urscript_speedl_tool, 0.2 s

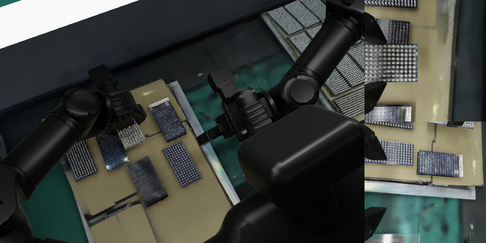R 91 855 366, -25 95 17, 86 14 48, 80. L -166 896 415, -7 99 13, 88 1 47, 67. Camera 1000, 0 90 43, 100 0 0

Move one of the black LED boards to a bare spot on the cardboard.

speedl(in_tool([0.113, 0.228, -0.121, 0.29, 0.17, 0.03]), a=5) # right
rq_move(64) # right
speedl(in_tool([0.009, 0.100, 0.131, 0.03, 0.01, -0.09]), a=5) # left
rq_move(126) # left
